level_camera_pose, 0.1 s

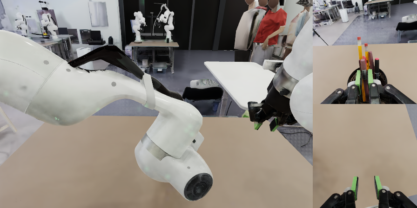R 312 291 425, 11 90 43, 98 -1 -22, 31. L 26 415 569, -19 27 94, 98 5 18, 9. Camera 535, 0 47 89, 100 -1 0
R578573356511590543598499478031 L507604392481527594598505518009

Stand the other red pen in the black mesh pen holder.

L507604392482527594598505518030
